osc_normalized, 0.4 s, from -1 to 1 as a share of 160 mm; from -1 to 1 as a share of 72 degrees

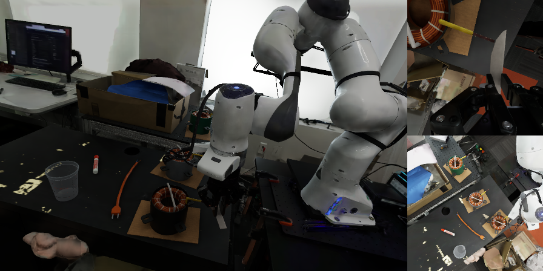R 354 162 148, -8 -2 -100, -93 -35 8, 18. Camera 406 577 572, 6 -90 -44, -98 -14 16

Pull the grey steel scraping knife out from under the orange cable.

[-0.151, 0.106, -0.199, -0.002, -0.002, -0.138, 1.00]
